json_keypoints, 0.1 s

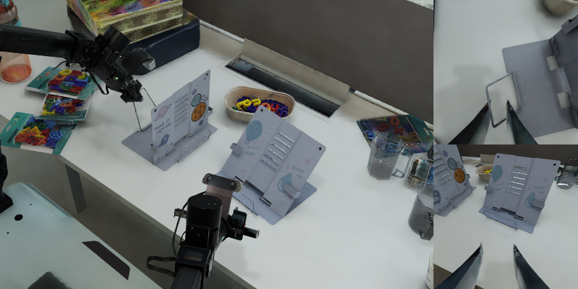R 249 -193 124, 85 30 -43, 33 -94 0, 39. L 430 238 85, 52 -14 -84, -26 -97 0, 20. Camera -370 -648 1054, 57 44 -70, 62 -79 1
{"right": {"points": [147.3, -228.4, 175.9, 239.7, -165.0, 123.9, 258.9, -220.4, 123.7]}, "left": {"points": [368.2, 254.5, 186.1, 425.2, 218.4, 84.9, 435.6, 257.0, 84.8]}}

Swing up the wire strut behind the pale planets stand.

{"right": {"points": [147.2, -228.3, 176.0, 239.6, -164.4, 124.1, 259.2, -221.2, 123.9]}, "left": {"points": [350.6, 232.2, 191.0, 414.0, 183.9, 99.0, 429.3, 221.3, 98.8]}}
